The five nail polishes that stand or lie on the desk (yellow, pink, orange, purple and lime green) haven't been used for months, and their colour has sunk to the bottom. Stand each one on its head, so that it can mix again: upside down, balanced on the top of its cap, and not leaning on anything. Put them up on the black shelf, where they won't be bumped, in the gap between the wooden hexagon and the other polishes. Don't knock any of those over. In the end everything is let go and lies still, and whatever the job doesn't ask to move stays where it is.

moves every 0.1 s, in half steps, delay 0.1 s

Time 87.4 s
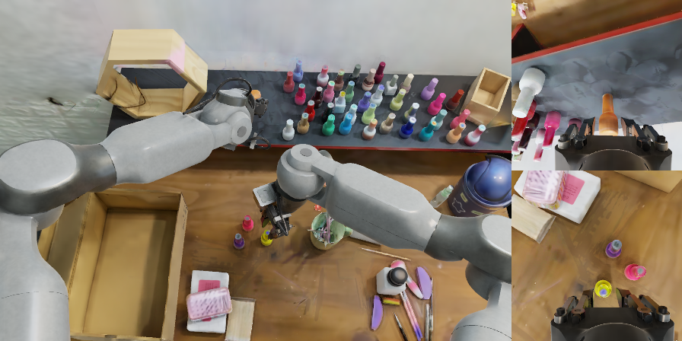C564 R508754331482598492459500591034e597661288 L501721411521572566405499531042e421635309

R498524498
R496520496 Le504488502
R500512496498500500465 L500494494e500484502
R500506498500500500465 L501486490
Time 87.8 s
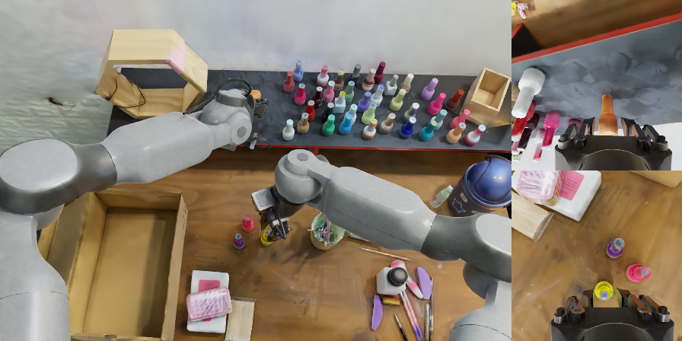C564 R507758331482598492459500591029e596661289 L501722411521572566405500531042e421634309

R502504498500500500476e500488506 L499482484
R502504498500500500484e500486506 L491480484
R506504498498500498484 L493478482
R504504498498500498484 L495478482
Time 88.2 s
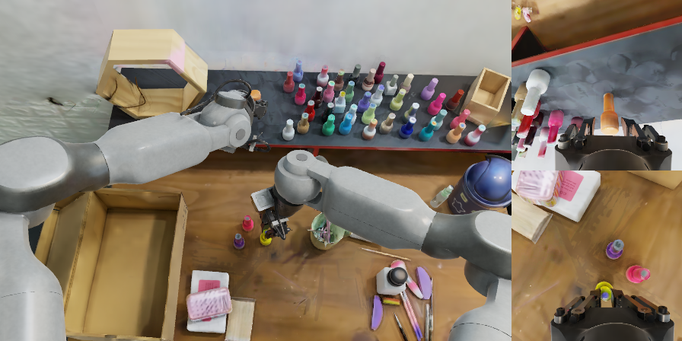C564 R507758331482598492459500591016e596660290 L501718408521572566405499531042e419631308

R502496498 L497486486
R504490498 L496492494498498496500
R506472502500502508490 L493486486493492490500
R506454508501504516490 L489476477489486483500
